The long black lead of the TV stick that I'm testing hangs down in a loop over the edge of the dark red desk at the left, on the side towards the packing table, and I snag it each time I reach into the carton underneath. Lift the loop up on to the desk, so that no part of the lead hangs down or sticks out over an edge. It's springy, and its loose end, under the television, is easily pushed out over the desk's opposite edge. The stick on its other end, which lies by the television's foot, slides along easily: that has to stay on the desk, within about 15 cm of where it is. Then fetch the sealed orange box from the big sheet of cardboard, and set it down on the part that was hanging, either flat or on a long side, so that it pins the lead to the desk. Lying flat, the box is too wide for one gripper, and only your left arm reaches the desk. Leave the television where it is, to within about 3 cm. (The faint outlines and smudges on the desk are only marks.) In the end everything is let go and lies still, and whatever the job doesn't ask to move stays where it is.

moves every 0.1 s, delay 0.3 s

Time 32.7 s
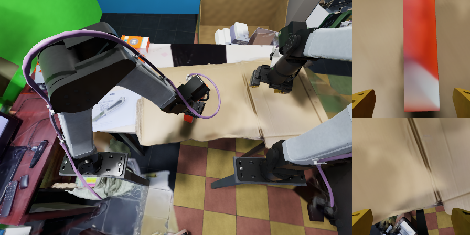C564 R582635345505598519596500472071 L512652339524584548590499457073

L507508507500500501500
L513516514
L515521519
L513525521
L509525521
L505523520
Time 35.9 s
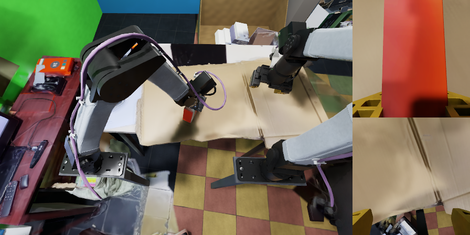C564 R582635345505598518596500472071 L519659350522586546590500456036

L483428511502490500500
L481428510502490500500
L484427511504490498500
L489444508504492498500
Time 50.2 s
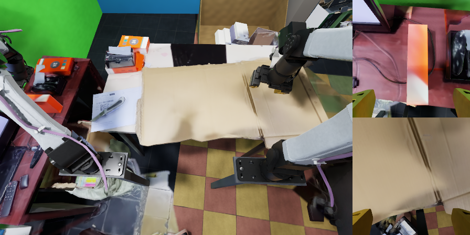C564 R582635345505598518596500472071 L332644354445583499498500600073

L501506499
L501506499
L501505499
L501506499
L501505499
L501505499
L500504499
L500503500
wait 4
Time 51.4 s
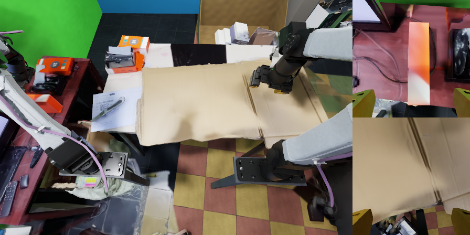C564 R582635345505598518596500472071 L333646354445584498498500600073

hold
hold
hold
hold
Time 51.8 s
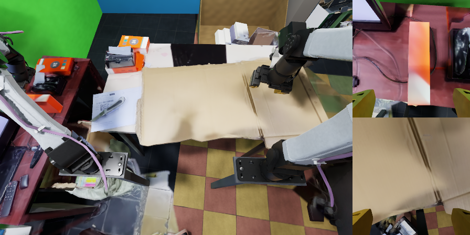C564 R582635345505598518596500472071 L333646354445584498498501600073

done
